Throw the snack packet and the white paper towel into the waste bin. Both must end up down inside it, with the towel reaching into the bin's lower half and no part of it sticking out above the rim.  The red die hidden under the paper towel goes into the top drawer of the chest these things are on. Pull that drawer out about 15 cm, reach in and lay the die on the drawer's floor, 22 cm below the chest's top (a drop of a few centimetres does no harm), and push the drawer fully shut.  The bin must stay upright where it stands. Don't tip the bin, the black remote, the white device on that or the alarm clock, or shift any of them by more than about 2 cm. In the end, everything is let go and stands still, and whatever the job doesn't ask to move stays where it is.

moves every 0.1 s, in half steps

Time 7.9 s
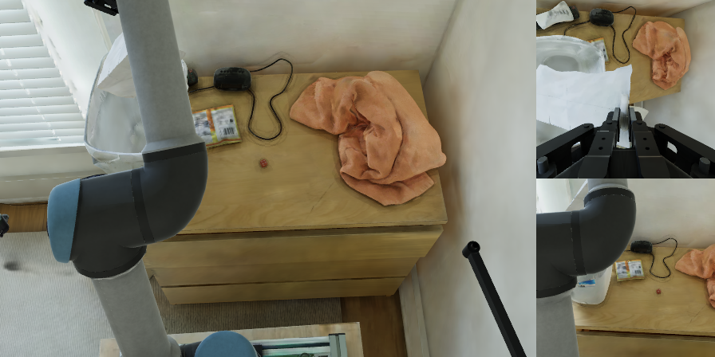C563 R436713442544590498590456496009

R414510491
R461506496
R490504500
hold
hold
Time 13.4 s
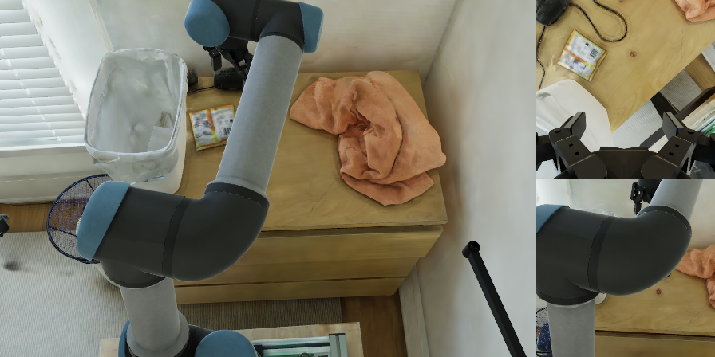C563 R478756439496599484572492431085

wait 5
R497516509500504500500
R492556535501514502500
R485612566502528506500
R476664589502540511500
R468700595502548513500
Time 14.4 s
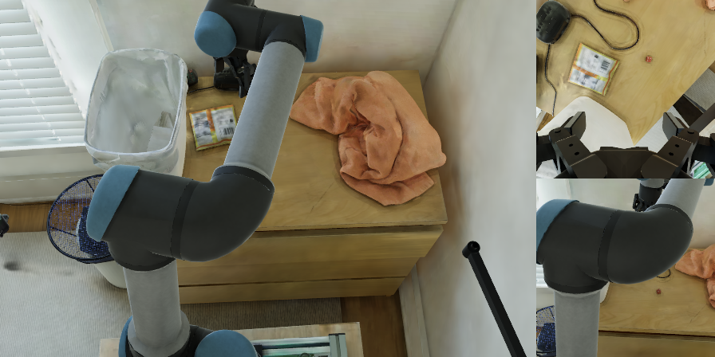C563 R476777451490599487558496419085

R460718586500552514500
R456716569499552516500
R456696550497548514500
R462658529498538511500
R473604514497524507500
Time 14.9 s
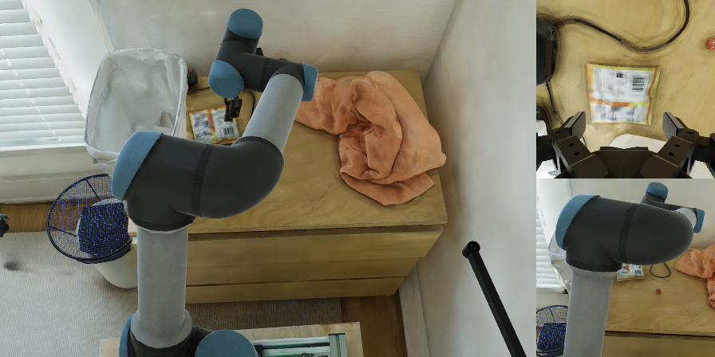C563 R468819464476597494525500403085

R485550503498510504500
R493518500
R494508499
R496506498
R497506499
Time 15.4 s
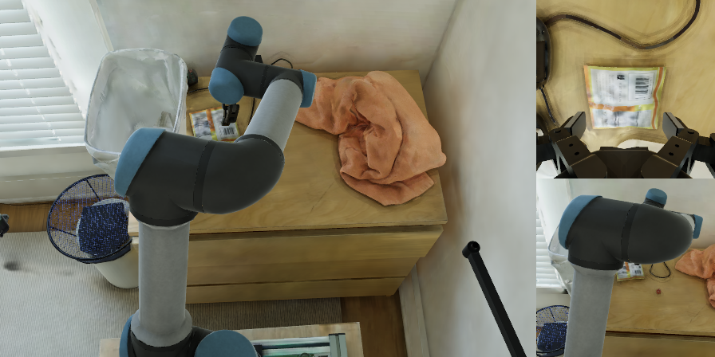C563 R467822464475597494522500403085

R497504499
hold
hold
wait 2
R491536497
R472602490
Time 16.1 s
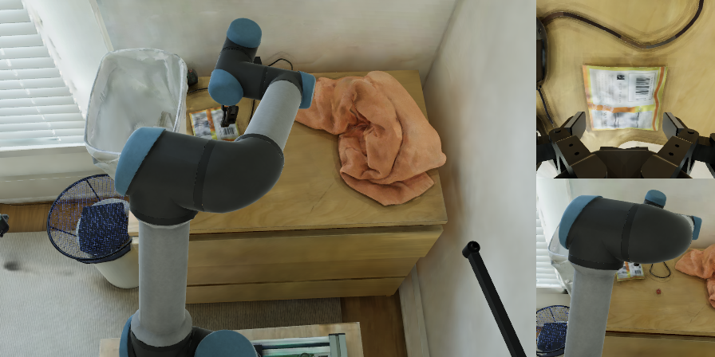C563 R466827464475597494522500403085

R464630483500498500500
R475586485
R493526493
hold
hold
hold
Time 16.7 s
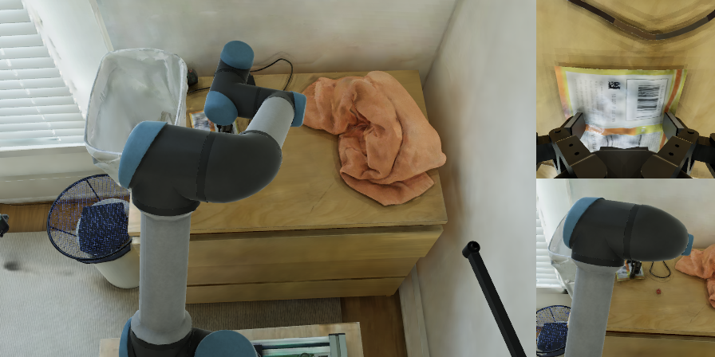C563 R462840462475597494523500403085

R500498500500500500460
R500498500500500500460
R500498500500500500460
R501498502500500500460
R500498500500500500460
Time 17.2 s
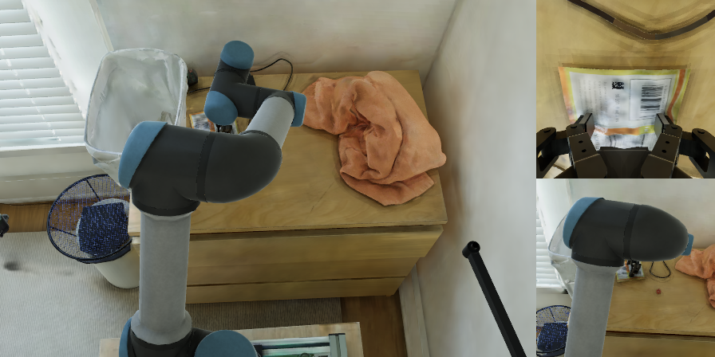C563 R462840462475597493523499403063

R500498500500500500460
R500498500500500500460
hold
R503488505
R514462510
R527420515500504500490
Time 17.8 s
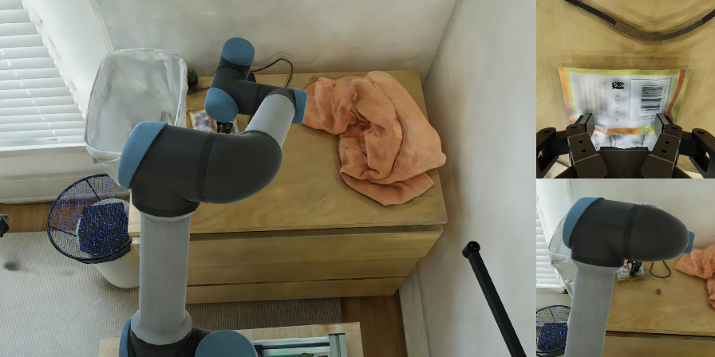C563 R463836463475597493523499403063

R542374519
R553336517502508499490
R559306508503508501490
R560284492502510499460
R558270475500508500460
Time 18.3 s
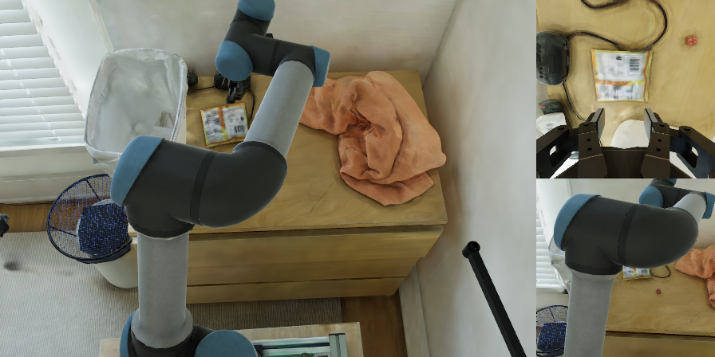C563 R474797464474597495518499402038

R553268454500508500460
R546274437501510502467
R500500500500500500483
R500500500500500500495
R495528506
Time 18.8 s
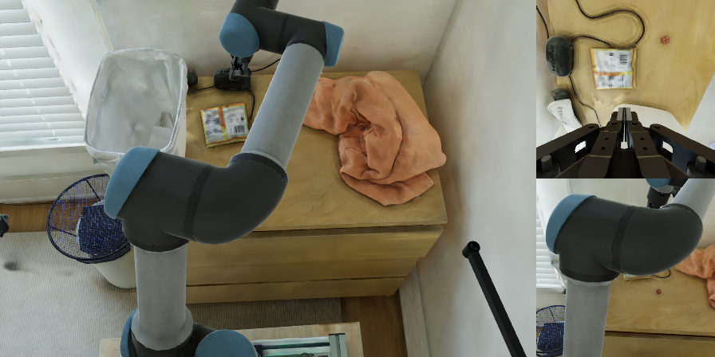C563 R478775459474596495515499401001

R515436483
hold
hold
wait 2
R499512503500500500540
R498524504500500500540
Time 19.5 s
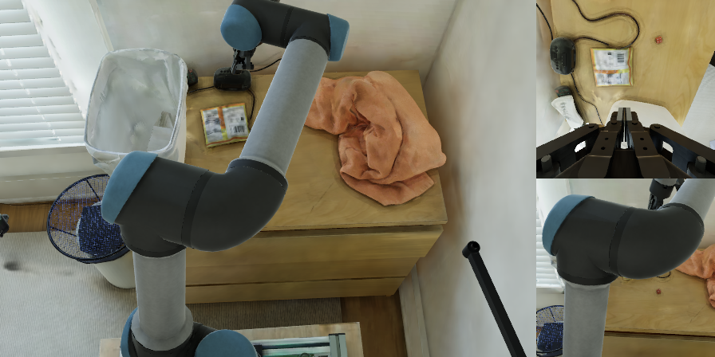C563 R479771458474596496514499401008

R496532505499500498540
R495532503499500498540
R495530503499498498540
R496528501500498500540
R497526502500500500533
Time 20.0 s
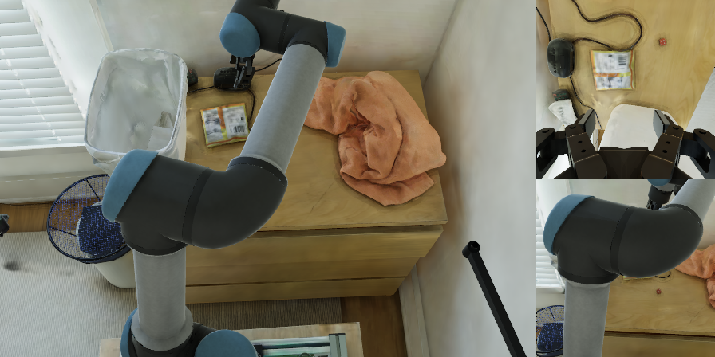C563 R479777459475597496515499401071

R496524501500500500521
R495520503499500498508
R494520502
R496518501
R496516501
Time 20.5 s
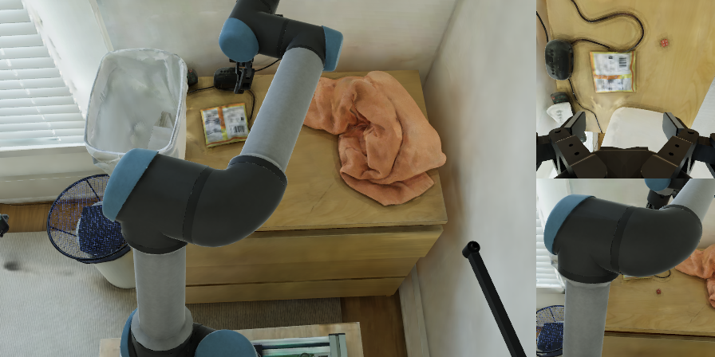C563 R478780459475597496515499401085

R496514501
R496516501
R497516499
R496514501
R496512501500498500500
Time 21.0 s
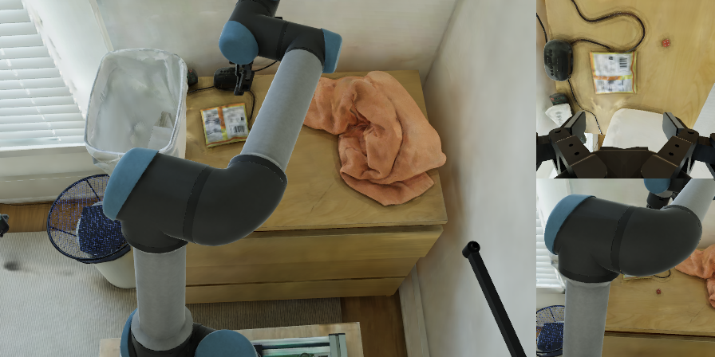C563 R478782460476597496515499401085

R496512501
R497512499
R497512499
R497512499
R497512499
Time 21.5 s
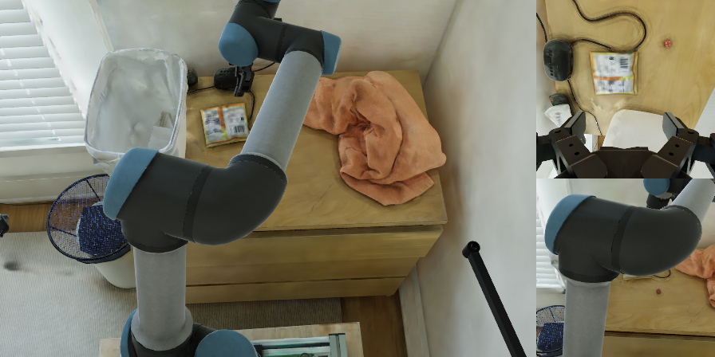C563 R478784460476597496516500401085

R496512501
R496512501
R496512501
R497510499499500498500
R497512499
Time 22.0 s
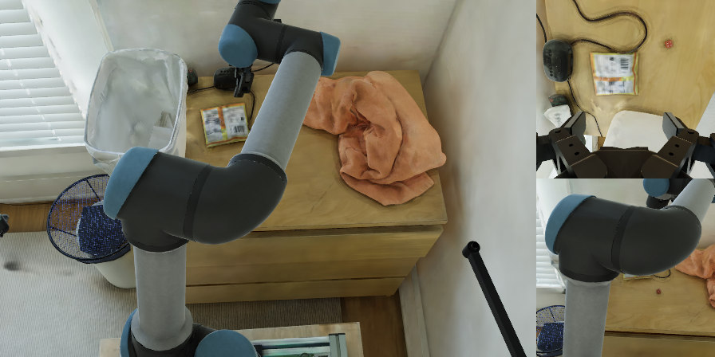C563 R478785460476597496516500401085

R497512499
R496510498
R496508498
R496506498
R497504499
R497504499
R497504499
hold
R497524507
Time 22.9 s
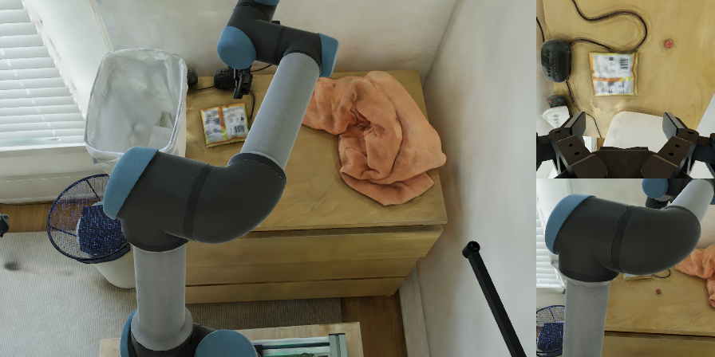C563 R477787460476597496516499401085

R492578520502498496500
R482644530502496492500
R473684528502496489500
R472678519502496492500
R478628508501498494500
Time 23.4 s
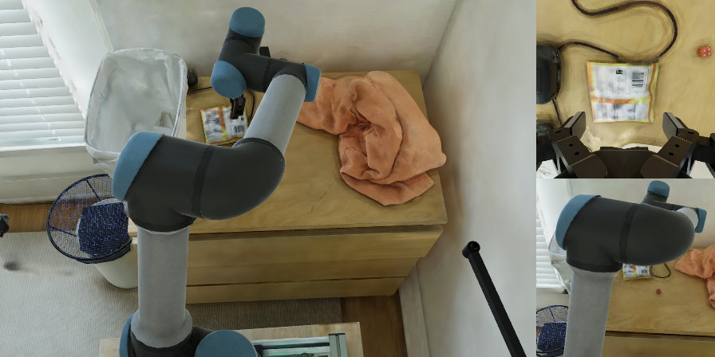C563 R473818465482598497518500402085

R489560502
R497516499
hold
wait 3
R494536499
R482602495500498500500
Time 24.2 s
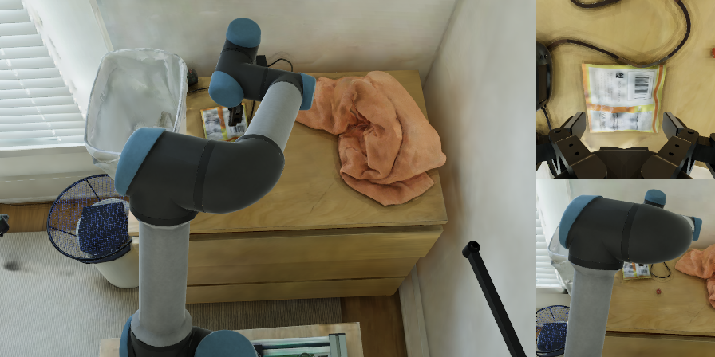C563 R471827465483598497518500402085

R477628491
R484584494
R495526496
hold
hold
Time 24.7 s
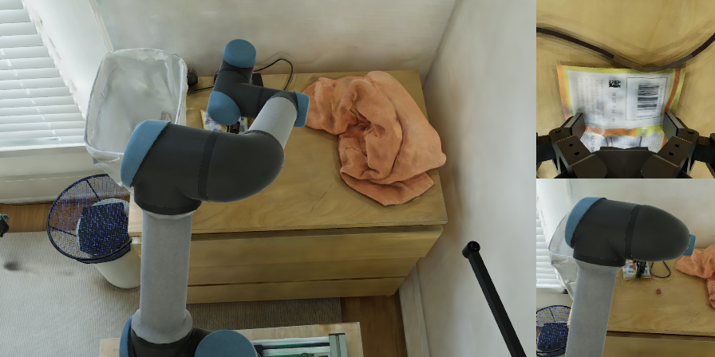C563 R469841464483598496519499402085

hold
hold
R501498502500498500460
R501496502500498500460
R500496500500500500460
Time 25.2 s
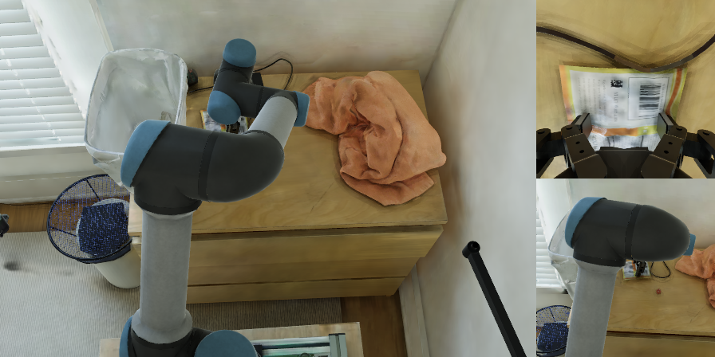C563 R469840464483598496520499402066

R500498500500500500460
R500500500500500500460
R500500500500500500460
R500500500500500500460
hold
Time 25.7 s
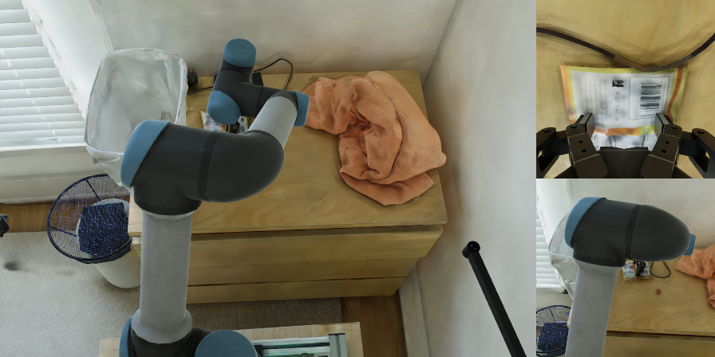C563 R469840464483598496519499402062

R492498498
R486498497
R483496497
R488488496
R488480496
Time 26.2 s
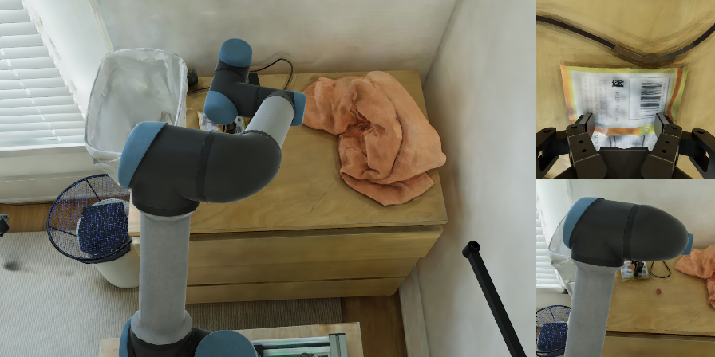C563 R467839464483598496520499402062

R492470496
R495466496
R501462497
R502470499
R501480502
